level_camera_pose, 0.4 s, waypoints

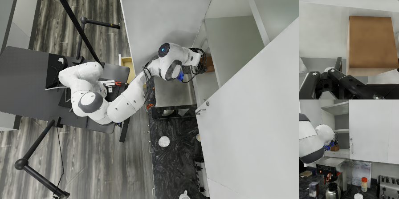R 325 825 500, 76 63 18, -23 -1 97, 88. Camera 1421, 0 95 31, 100 0 0
R581706375576563518477499597088

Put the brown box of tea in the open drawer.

R585708376575563519475500597088
